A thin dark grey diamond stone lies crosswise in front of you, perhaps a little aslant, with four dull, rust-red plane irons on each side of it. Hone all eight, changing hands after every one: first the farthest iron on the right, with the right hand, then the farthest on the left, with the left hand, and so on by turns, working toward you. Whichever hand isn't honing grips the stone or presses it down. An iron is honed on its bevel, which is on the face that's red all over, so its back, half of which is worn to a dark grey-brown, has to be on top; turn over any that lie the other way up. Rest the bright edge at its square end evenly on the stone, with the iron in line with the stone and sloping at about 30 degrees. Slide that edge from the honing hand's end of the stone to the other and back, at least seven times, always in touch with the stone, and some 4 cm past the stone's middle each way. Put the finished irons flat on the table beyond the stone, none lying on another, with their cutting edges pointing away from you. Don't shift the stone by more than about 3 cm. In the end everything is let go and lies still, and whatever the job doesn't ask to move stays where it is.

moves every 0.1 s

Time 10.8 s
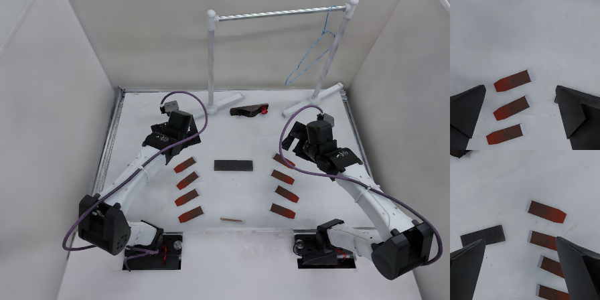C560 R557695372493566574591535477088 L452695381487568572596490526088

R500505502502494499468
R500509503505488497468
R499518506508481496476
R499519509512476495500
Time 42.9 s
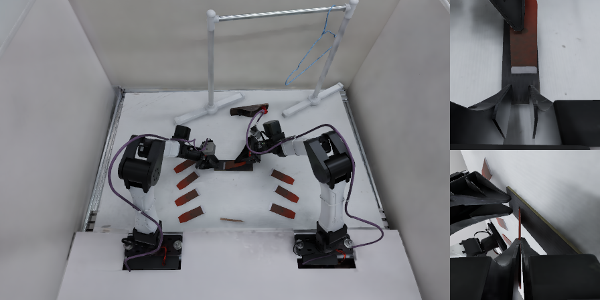C560 R504733377414551507551586496002 L488736377593537494494499400020

R518505505501500498498 L496508500499498504500
R529506504501498499498 L496508500499498504500
R539506502501497500498 L496508500499498504500
R544506502502497500498 L496508499499498504500
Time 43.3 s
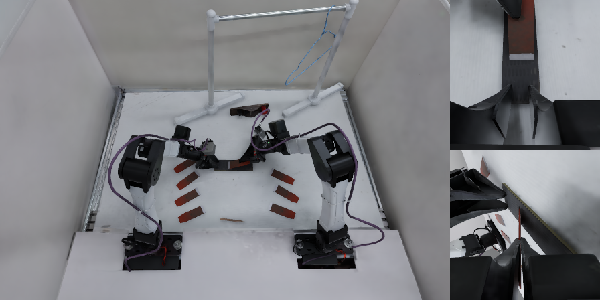C560 R511733378413549506549587497002 L488736377593537494494499400020

R544506500502496500498 L496508500499498504500
R546505497502496501498 L496508500499498504500
R547505495502497501498 L496508500499498504500
R537504496502498500498 L496508500499498504500
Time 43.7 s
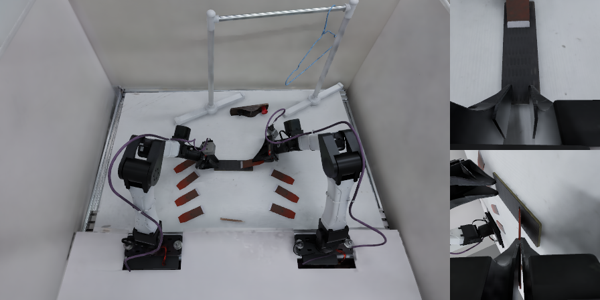C560 R525734378412546505546589498002 L488736377593537494494499400020

R515504500502499498498 L496508499499498504500
R494503504503500497498 L496508500499498504500
R480503505503500496498 L496508500499498504500
R474502506503501496498 L496508500499498504500
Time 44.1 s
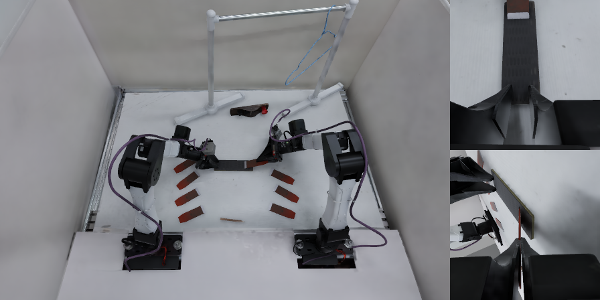C560 R526734378411546505546589499002 L488736377593537494494499400020

R473502507502502496498 L496508500499498504500
R474502509502503496498 L496508499499498504500
R475501509502504496498 L496508500499498504500
R475501510502505496498 L496508500499498504500
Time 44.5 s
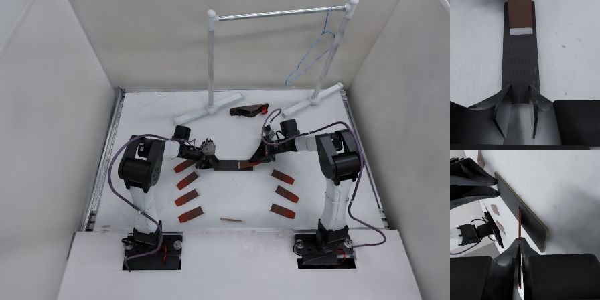C560 R519734377412547504547588500002 L488736377593537494494499400020

R474501510502506496498 L496508500499498504500
R474501510502506496498 L496508499499498504500
R474500510502507496498 L496508500499498504500
R474500510502507496498 L496508500499498504500
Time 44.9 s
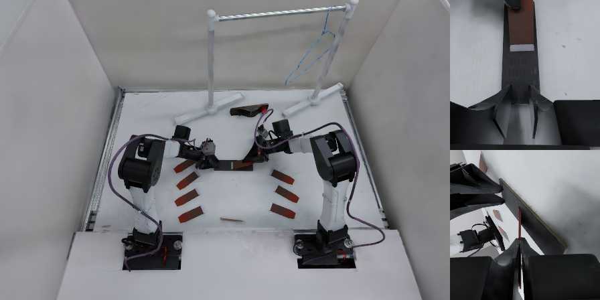C560 R513733377413549504549587499002 L488736377593537494494499400020

R474500510502508496498 L496508499499498504500
R474500510502508496498 L496508500499498504500
R475500510502508497498 L496508499499498504500
R475499510503509497498 L496508500499498504500
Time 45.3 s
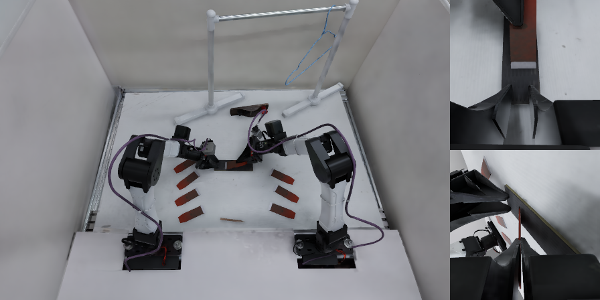C560 R505733377414550506550586496002 L488736377593537494494499400020

R496502508502505497498 L496508499499498504500
R517505505502500498498 L496508500499498504500
R529506504501498499498 L496508499499498504500
R539506502501497500498 L496508500499498504500
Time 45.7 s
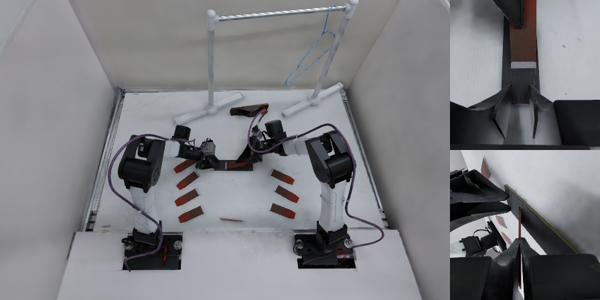C560 R508733377414550506550587496002 L488736377593537494494499400020

R545506502502497500498 L496508500499498504500
R544505500502496500498 L496508500499498504500
R546505497502496501498 L496508500499498504500
R547505495502497501498 L496508500499498504500
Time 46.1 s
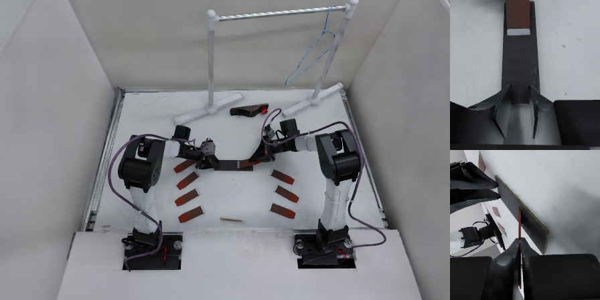C560 R521734378412547505547588498002 L488736377593537494494499400020

R537504496502498500498 L496508500499498504500
R515504500502499499498 L496508500499498504500
R493503504503500497498 L496508500499498504500
R480502505503500496498 L496508500499498504500
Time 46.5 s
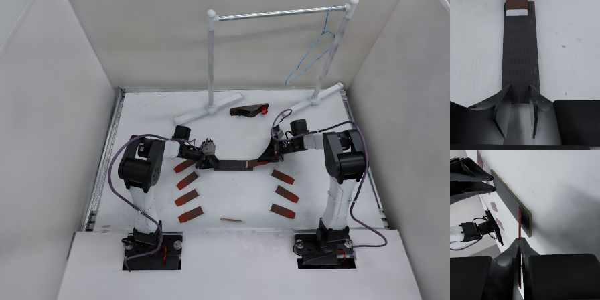C560 R528734378411546505546589498002 L488736377593537494494499400020

R474502506503501496498 L496508500499498504500
R473502507502502496498 L496508500499498504500
R474502509502503496498 L496508500499498504500
R475501509502504496498 L496508500499498504500
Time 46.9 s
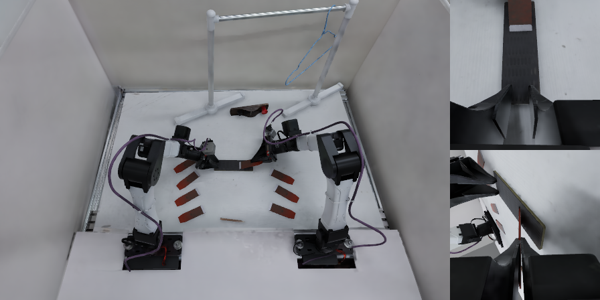C560 R521734377412547504547588500002 L488736377593537494494499400020

R475501510502505496498 L496508500499498504500
R474501510502506496498 L496508500499498504500
R474501510502506496498 L496508500499498504500
R474500510502507496498 L496508500499498504500
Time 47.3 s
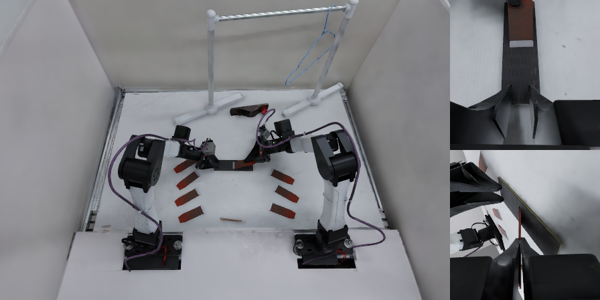C560 R514733377413548504548587499002 L488736377593537494494499400020

R475500510502507496498 L496508500499498504500
R474500510502508496498 L496508500499498504500
R474500510503508496498 L496508500499498503500
R474500510503508497498 L496508500499498504500
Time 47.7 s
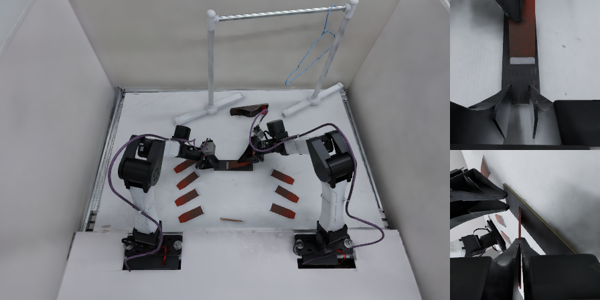C560 R507733377414550506550587497002 L488736377593537494494499400020

R475499510503509497498 L496508500499498504500
R497502507502505497498 L496508499499498504500
R518505505501500498498 L496508499499498504500
R529506503501498499498 L496508499499498504500
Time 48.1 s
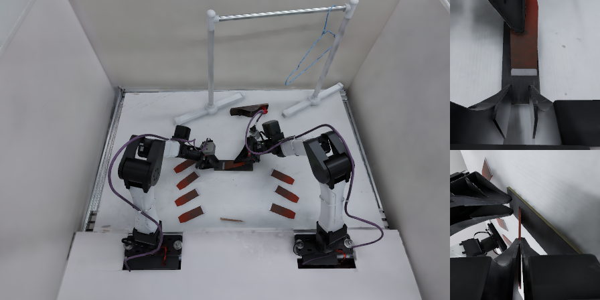C560 R505733377414551506550586497002 L488736377593537494494499400020

R540506502501497500498 L496508499499498504500
R542506501502497500498 L496508499499498504500
R539505499502496500498 L496508499499498504500
R531505497502496500498 L496508499499498504500
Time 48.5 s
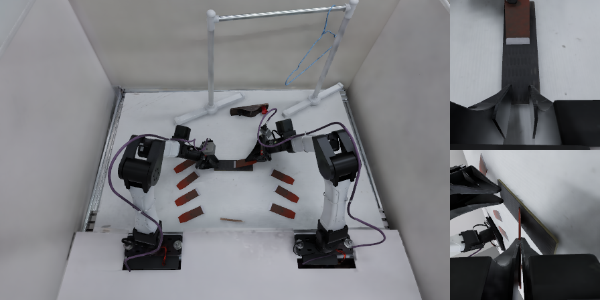C560 R517733378412548505548588498002 L488736377593537494494499400020

R525505496502497499498 L496508499499498504500
R521504497 L496508499499498504500
R518504498 L496508500499498504500
R517504499501499498498 L496508500499498504500
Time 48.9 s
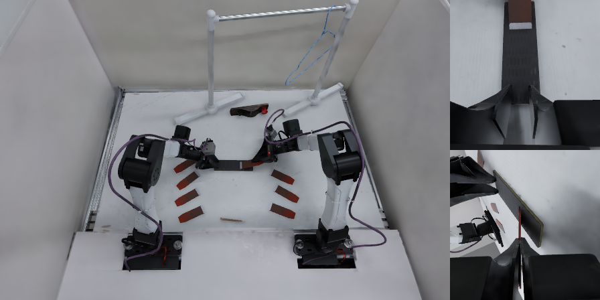C560 R523734377412547503547589499002 L488736377593537494494499400020

R515504500 L496508500499498504500
R513503500 L496508499499498504500
R512503501501500498498 L496508499499498504500
R509503502 L496508500499498504500
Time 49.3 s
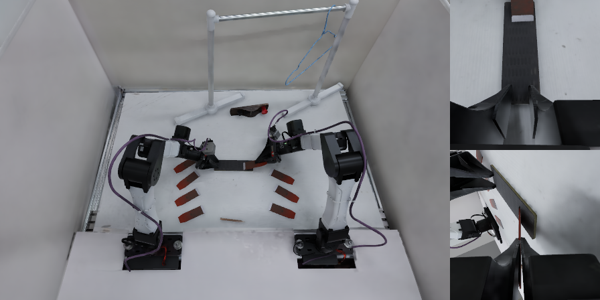C560 R526734376411546503546589500002 L488736377593537494494499400020

R508501502501501499498 L496508500499498504500
R507500503501501500498 L496508500499498504500
R505500503 L496508500499498504500
R504500502 L496508500499498504500
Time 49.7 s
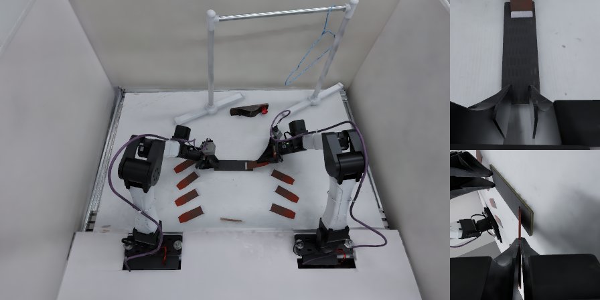C560 R528734377411546503546589499002 L488736377593537494494499400020

R501500502 L496508500499498504500
L496508500499498504500
L496508500499498504500
L496508500499498504500
L496508500499498504500
L496508500499498504500
L496508500499498504500
L496508500499498504500
L496508500499498504500
L496508500499498504500
L496508500499498504500
R500501503 L496508500499498504500
R500502505501501499498 L496508500499498504500
R493503507502502498498 L496508500499498504500
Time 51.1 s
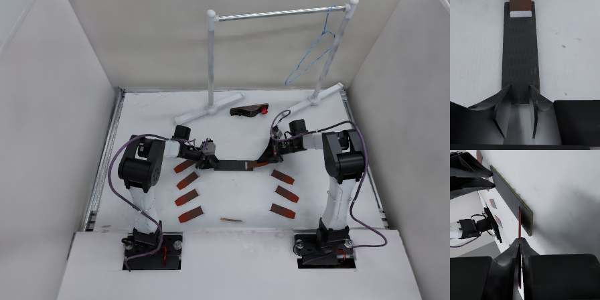C560 R528734377411545503545589500002 L488736377593537494494499400020

R487503509502503496498 L496508500499498504500
R481503509502503496498 L496508500499498504500
R476503508501503496498 L496508500499498504500
R473502507501503496498 L496508500499498504500
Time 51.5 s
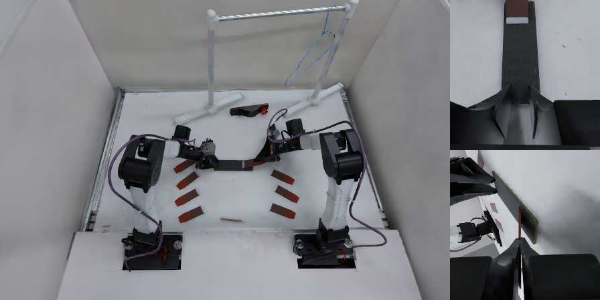C560 R524734378411546504546589500002 L488736377593537494494499400020

R473502507501503496498 L496508500499498503500
R474502507501504496498 L496508500499498504500
R475502507501505496498 L496508500499498504500
R475502507501505496498 L496508499499498504500
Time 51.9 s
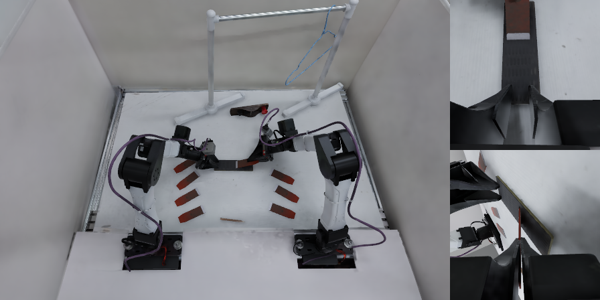C560 R517733378412548505548588500002 L488736377593537494494499400020

R474502507501506496498 L496508499499498504500
R474501506501506496498 L496508499499498504500
R474501507500507497498 L496508499499498504500
R474501506500507497498 L496508499499498504500
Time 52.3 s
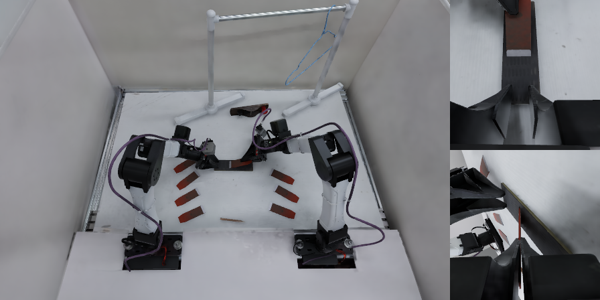C560 R510733378413549506549587499002 L488736377593537494494499400020

R474501507500508497498 L496508499499498504500
R475501506501508497498 L496508499499498504500
R475500506501508497498 L496508499499498504500
R497503503500504498498 L496508499499498504500
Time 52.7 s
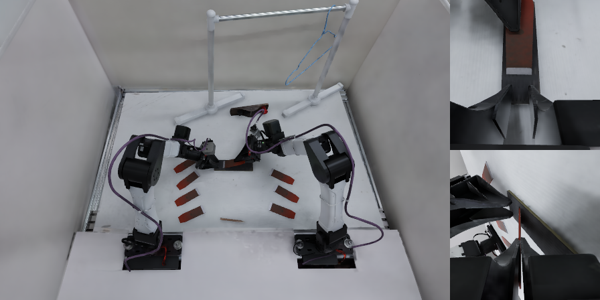C560 R504733378414551508551586497002 L488736377593537494494499400020

R518505501499500499498 L496508499499498504500
R529507500499497499498 L496508500499498504500
R540507498499496500498 L496508500499498504500
R545507497500496501498 L496508500499498504500
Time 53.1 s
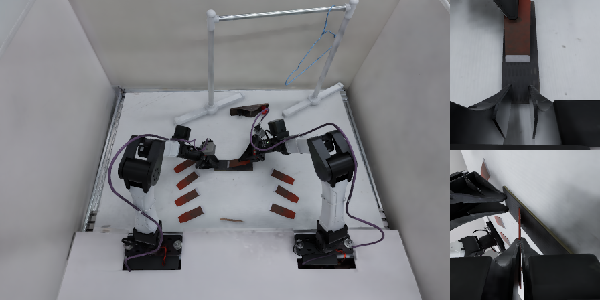C560 R510733379413550507550587498002 L488736377593537494494499400020

R545506496500495501498 L496508500499498504500
R547506494500496501498 L496508500499498504500
R547506492500496501498 L496508500499498504500
R537505492 L496508500499498504500
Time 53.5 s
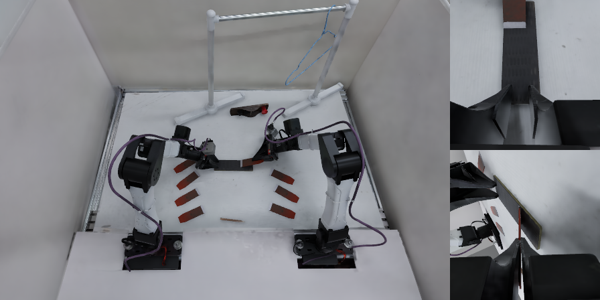C560 R525734379412547506547588499002 L488736377593537494494499400020

R515505496501499499498 L496508500499498504500
R494504500501500498498 L496508500499498504500
R480503501 L496508500499498504500
R474503501501501497498 L496508500499498504500
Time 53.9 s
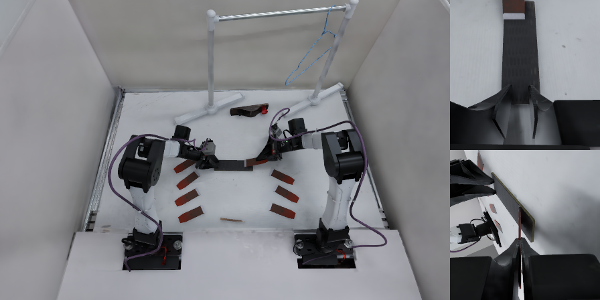C560 R526733379412547506547588501002 L488736377593537494494499400020

R473503502500502497498 L496508500499498504500
R474503503500503497498 L496508500499498504500
R476503504499504497498 L496508500499498504500
R475503504499505497498 L496508500499498504500
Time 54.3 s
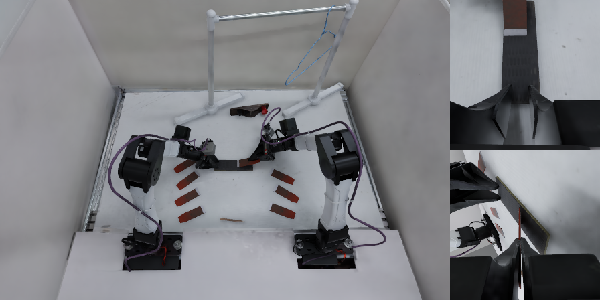C560 R518733379412548505548588501002 L488736377593537494494499400020

R475502504499505497498 L496508500499498504500
R474502504500505497498 L496508500499498503500
R475502504500506497498 L496508500499498503500
R475502504500506497498 L496508499499498504500
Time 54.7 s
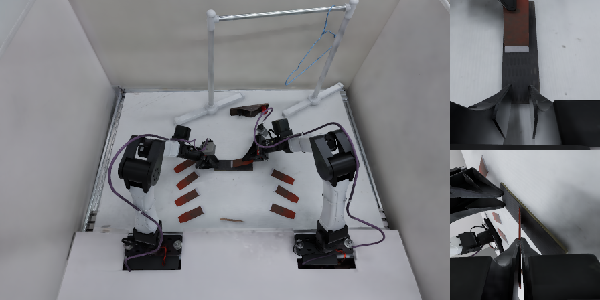C560 R511733379413550506550587500002 L488736377593537494494499400020

R475501504500507497498 L496508499499498504500
R475501504500508498498 L496508499499498504500
R475501504500508498498 L496508499499498504500
R476501504500508498498 L496508499499498504500
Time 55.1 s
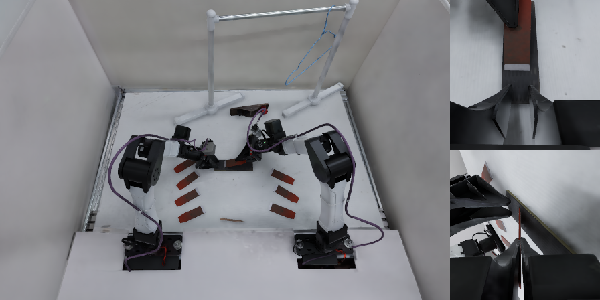C560 R505733378414551508551586498002 L488736377593537494494499400020

R498504501499504499498 L496508499499498504500
R519506499499499499498 L496508499499498504500
R530507498499497500498 L496508499499498504500
R540507497499496501498 L496508499499498504500
